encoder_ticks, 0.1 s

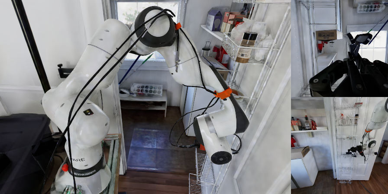R joints 45 43 -41 -126 119 88 -150, 553 271 96, 25 94 -22, -97 26 1, 12. Camera 181 -379 631, 6 84 -53, 100 -7 1
2565,2541,1577,610,3405,3044,345,12

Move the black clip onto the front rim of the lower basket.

2538,2600,1592,664,3440,3024,344,0
